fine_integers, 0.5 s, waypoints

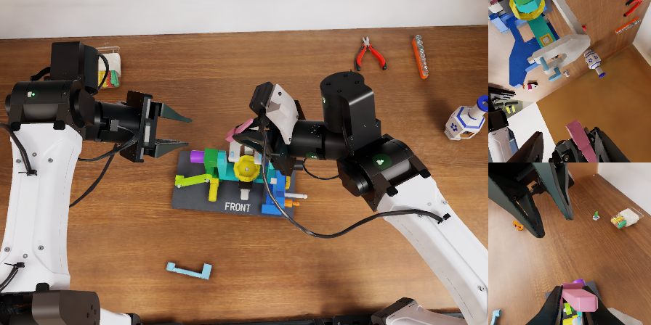R 314 22 310, 30 87 -39, 93 -35 -7, 13. L 326 118 302, 14 -79 -60, 85 -21 48, 36. Camera 33 35 906, 36 -2 -93, -4 -100 1
31396,2178,30989,-18132,-11999,-11359,1332,32614,11819,30233,19048,11797,-4174,3570

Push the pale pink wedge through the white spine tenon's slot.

28982,683,31870,-19222,-8007,-7924,0,32614,11815,30232,19049,11796,-4174,3648
